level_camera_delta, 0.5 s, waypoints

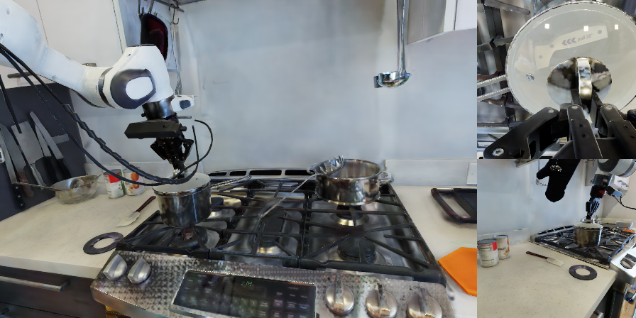R -201 227 806, 7 97 25, -96 0 28, 14. Camera 438, -3 26 96, 100 10 0

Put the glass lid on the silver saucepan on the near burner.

R499513499500500500486
